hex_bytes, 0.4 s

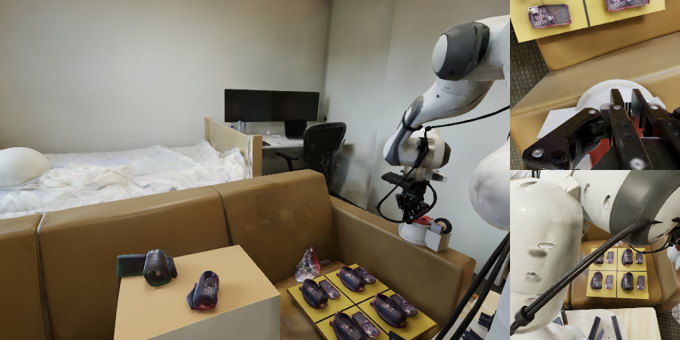R 582 443 856, -4 100 -3, -23 2 97, 12. Camera 776, 0 28 96, 100 0 0

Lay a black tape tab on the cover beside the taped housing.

8B87E87EA7F17FF7FFFFD
